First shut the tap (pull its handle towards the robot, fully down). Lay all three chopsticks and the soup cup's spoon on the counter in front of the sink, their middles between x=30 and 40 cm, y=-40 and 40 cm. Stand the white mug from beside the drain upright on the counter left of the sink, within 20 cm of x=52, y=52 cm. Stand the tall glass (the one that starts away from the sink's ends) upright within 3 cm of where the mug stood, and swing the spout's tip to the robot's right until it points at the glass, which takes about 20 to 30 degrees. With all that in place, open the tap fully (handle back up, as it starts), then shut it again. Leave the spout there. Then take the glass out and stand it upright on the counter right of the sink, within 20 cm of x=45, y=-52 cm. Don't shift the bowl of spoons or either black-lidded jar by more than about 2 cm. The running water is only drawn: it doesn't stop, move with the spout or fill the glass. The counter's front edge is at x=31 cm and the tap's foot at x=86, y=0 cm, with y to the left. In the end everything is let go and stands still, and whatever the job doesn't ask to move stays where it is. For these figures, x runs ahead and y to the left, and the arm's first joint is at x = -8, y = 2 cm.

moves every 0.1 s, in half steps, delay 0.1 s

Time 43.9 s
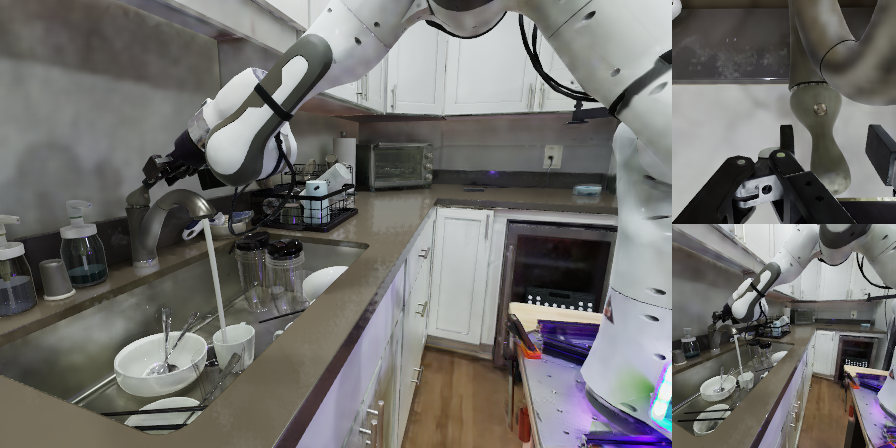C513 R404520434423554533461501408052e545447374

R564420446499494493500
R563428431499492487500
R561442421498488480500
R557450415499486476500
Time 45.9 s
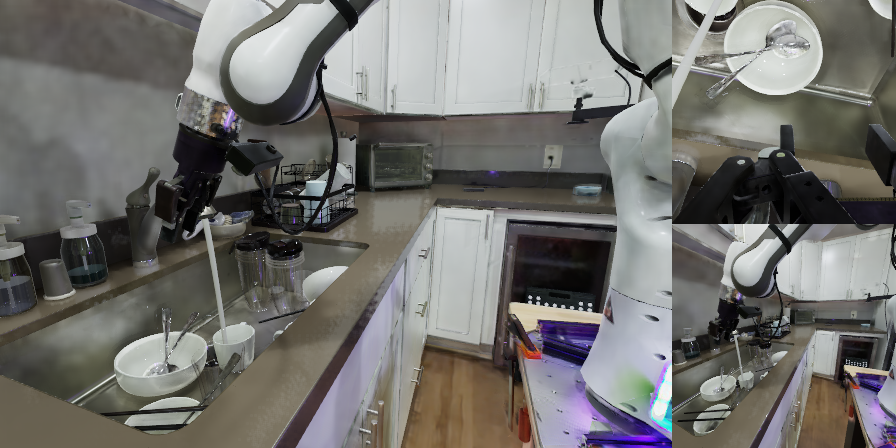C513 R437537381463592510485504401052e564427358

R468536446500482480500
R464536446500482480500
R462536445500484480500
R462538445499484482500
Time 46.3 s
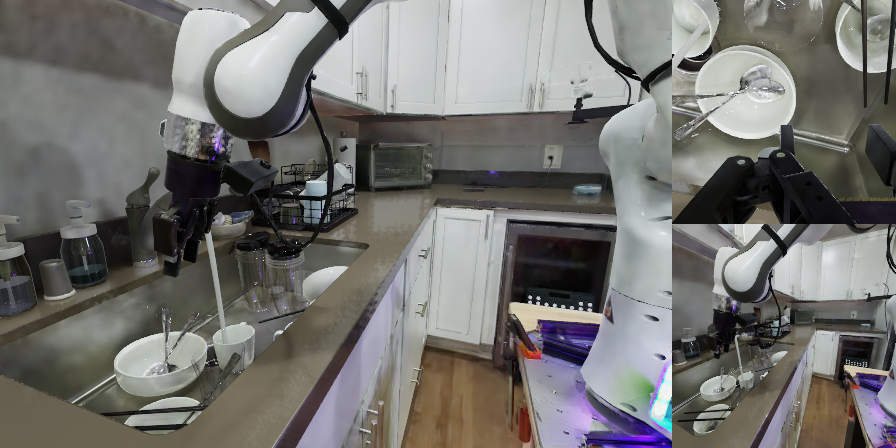C513 R441547372476597506491504400052e560430357

R460540444499484482500
R460540444497484481500
R460542444497482481500
R458540444497484481500
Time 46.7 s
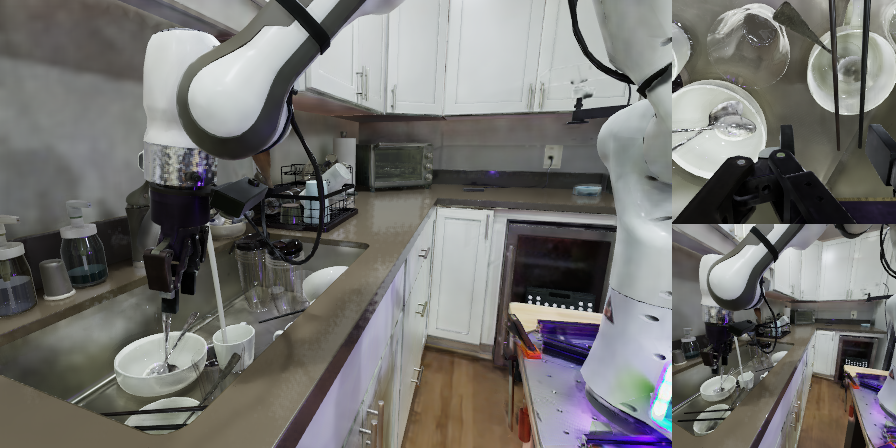C513 R444557362489599503497503400052e554434356

R453522461498486490500
R451520467497488492500
R452516476498490495500
R454516476498490495500
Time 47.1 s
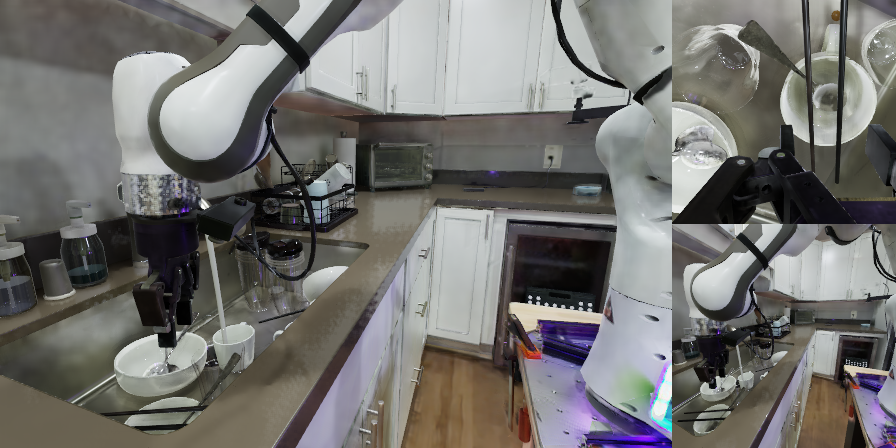C513 R445565356498600502502502400052e548438355

R452508480497492497500
R452506486497492501500
R448502494498494504500
R450500496498494506500
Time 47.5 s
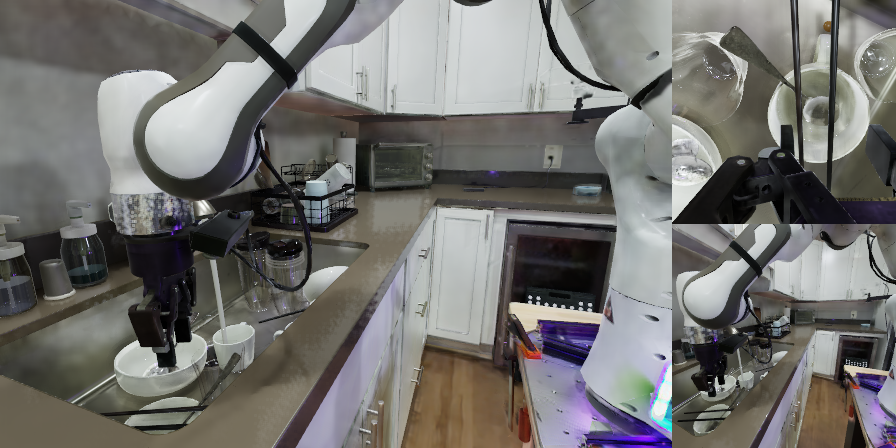C513 R446570353503600501504501400052e545442355

R449500498500494506500
R449498498500494506500
R447498497499494508500
R444498498499494508500
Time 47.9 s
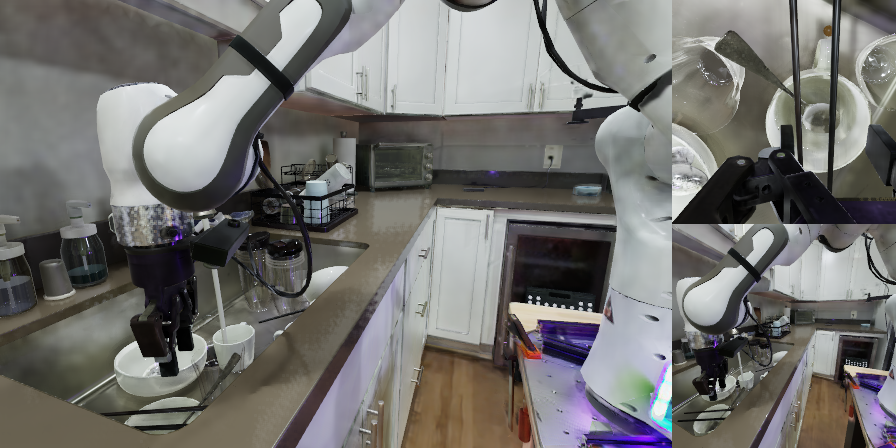C513 R446573353504600501504501400052e544443355

R444494498499496508500
R442488500500496511500
R442484500500496511500
R444480500500496511500
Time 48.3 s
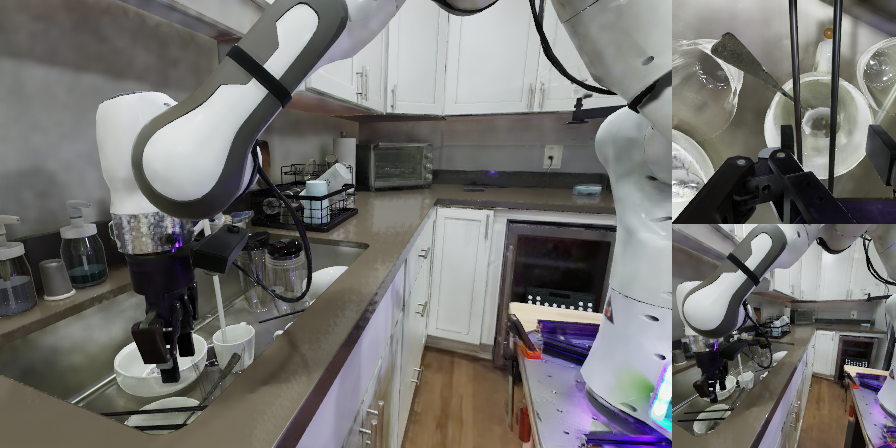C513 R446575353505600501504500400052e543444355

R444480500500496511500
R444480500500496511500
R449482498500496511500
R461486499500496506500
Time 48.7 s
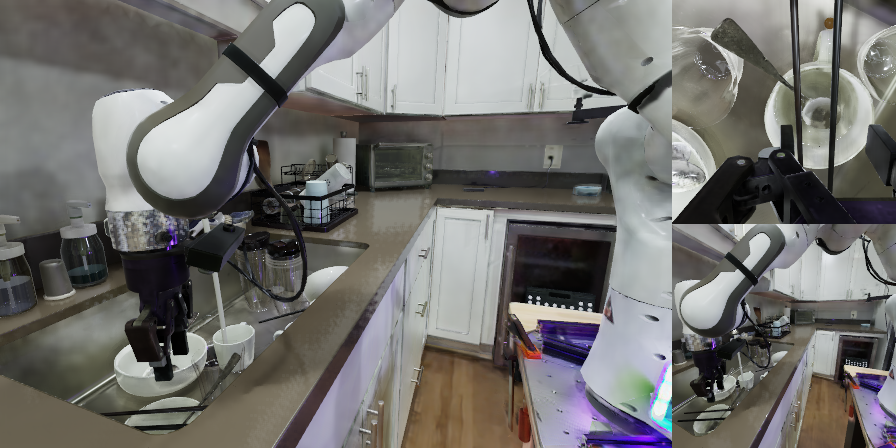C513 R443574353503600500505500400052e542445355

R476492501
R488496504
R498498506
R505498504
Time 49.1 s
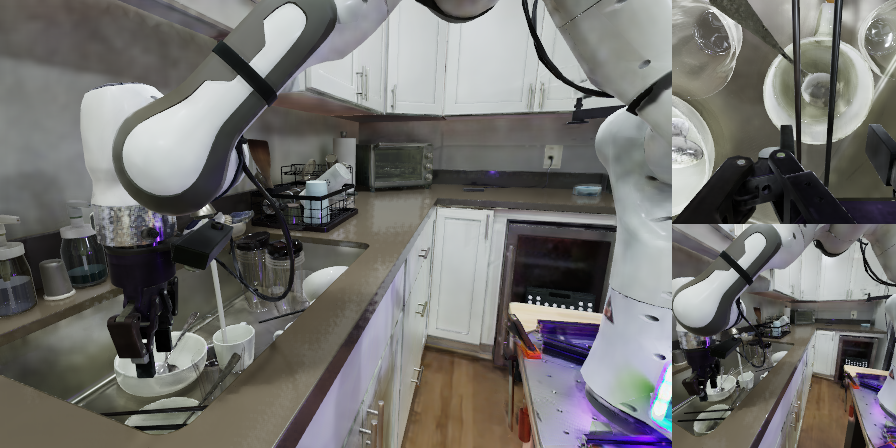C513 R439573352500600500506500400052e541446355

R507498503
R506498500
R507498499
R507498499
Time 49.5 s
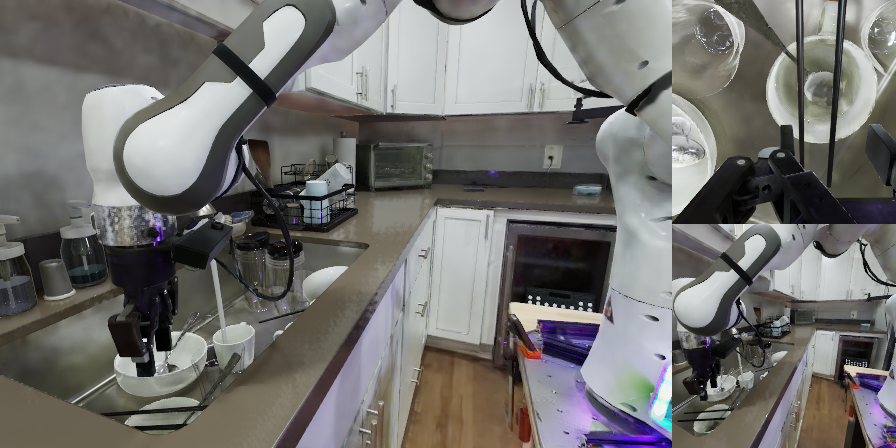C513 R438573353500600500506500400052e541447356

R507498499
R504496500
R504496502
R502496501
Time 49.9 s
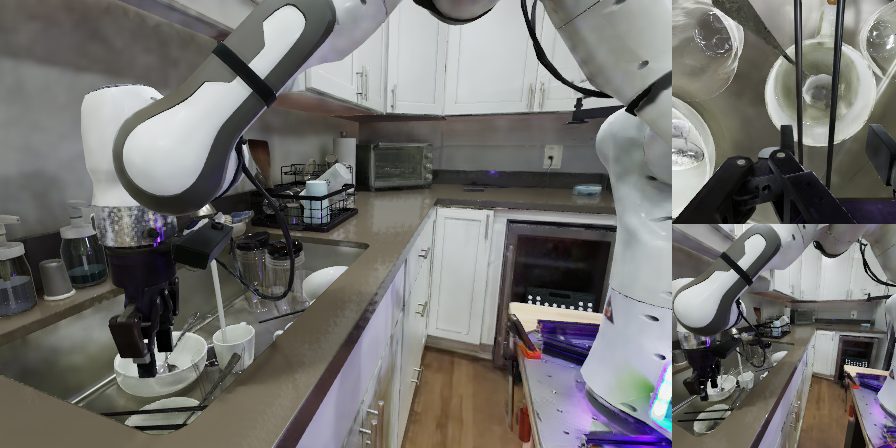C513 R439573353501600500507500400052e540447356

R502496501
R503516499
R505538498
R505562498500498500505
R506582496499498502505
R500572496
R497568497
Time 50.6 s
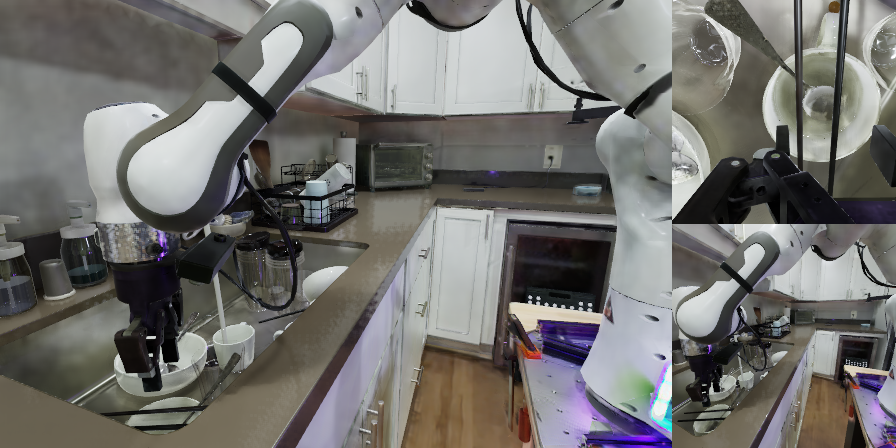C513 R441579352503600500507500400057e539449356

R494560498
R494554500
R491546501
R491540501
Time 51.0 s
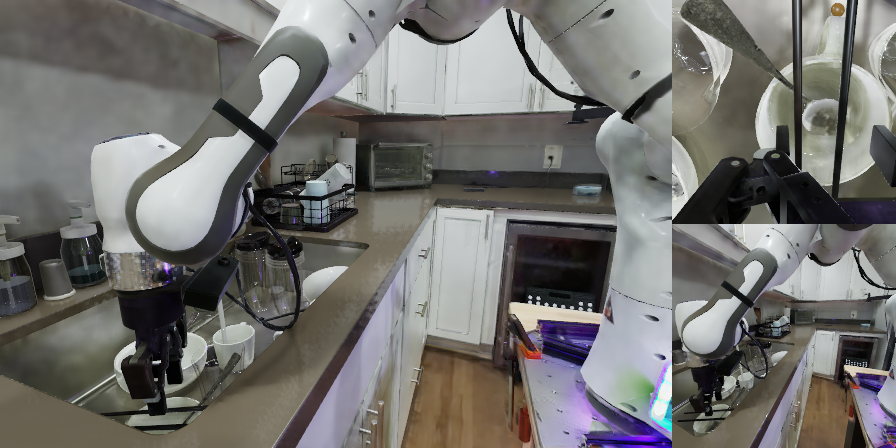C513 R441587352503600500508499400057e536453356

R488536502
R488534504
R486532503
R485532505
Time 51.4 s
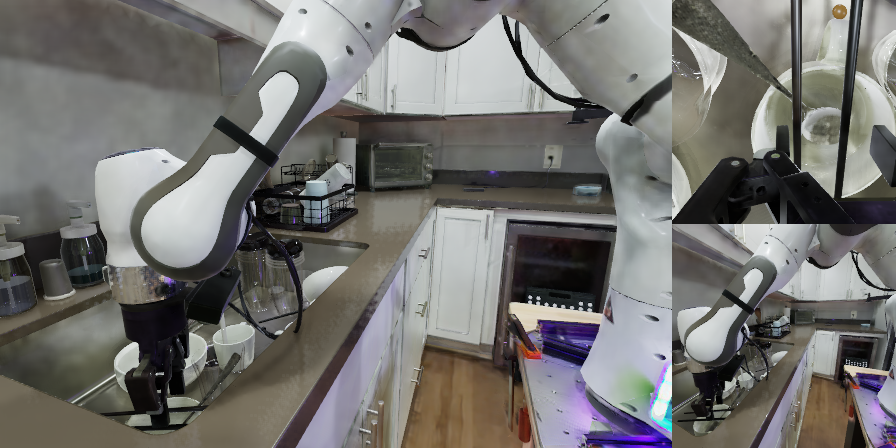C513 R442591351503600499508499400057e535455356

R485532505
R483528504
R483524504
R483518504
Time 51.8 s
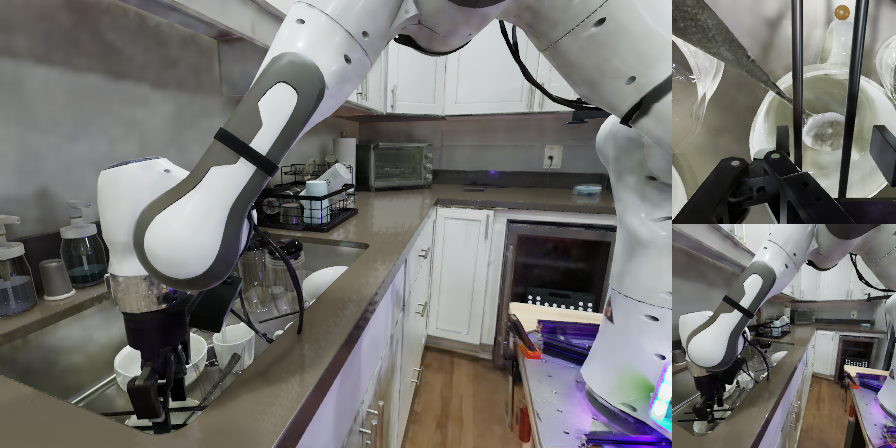C513 R442594351503600499508499400057e534456357

R483514504
R485512505
R485512505
R488512504
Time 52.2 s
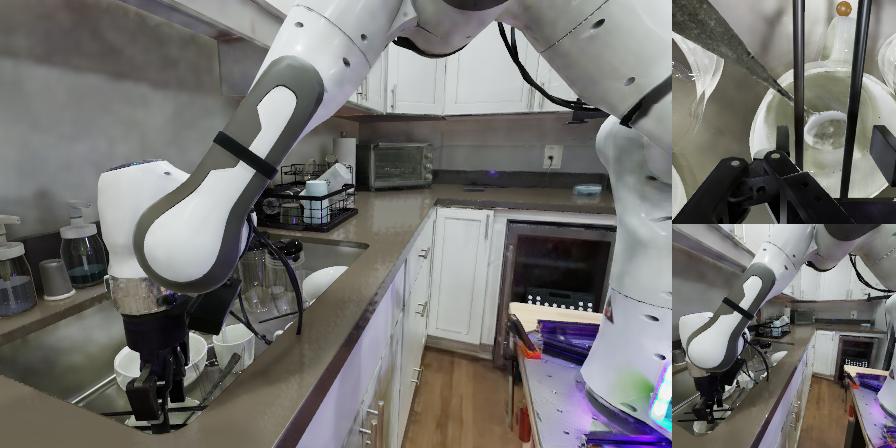C513 R441594352501600499508499400057e534457357

R491510501
R494506500
hold
hold
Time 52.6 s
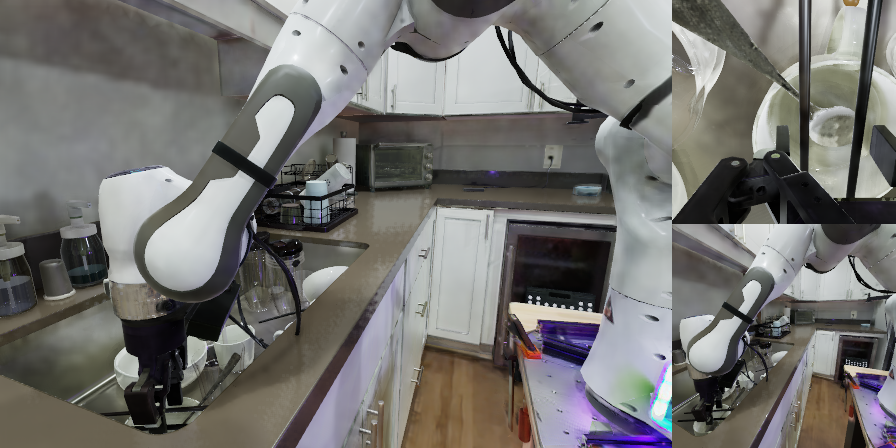C513 R440596352500600500508500400057e533458356

hold
R502498501
R504498500
R504498500
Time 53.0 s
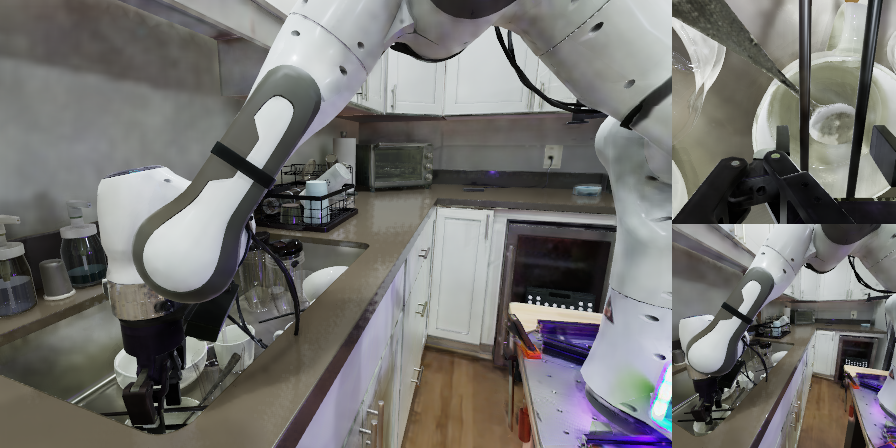C513 R440596352500600500508500400057e533458356

R504498500
R504498500
R504498500
R504498500
R504500500500498500460
R504500500500498500460
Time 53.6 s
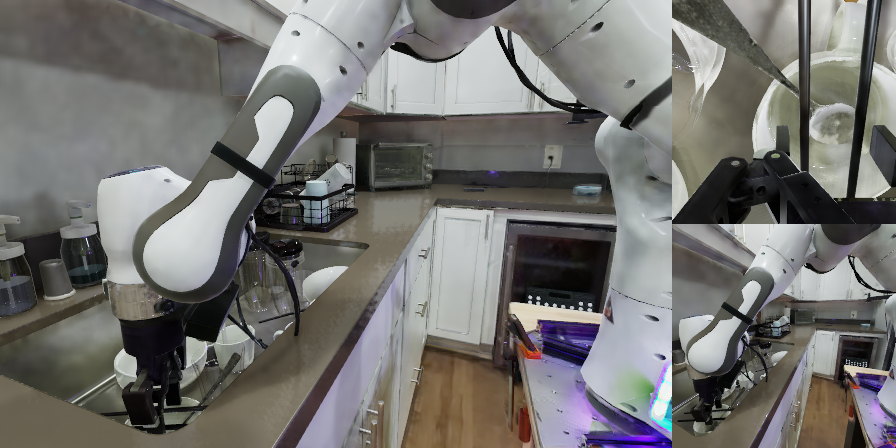C513 R440596352500600500507500400055e533458356

R504502500500498500460
R504502500500498500460
R504502500500498500466
R504502500500498500476
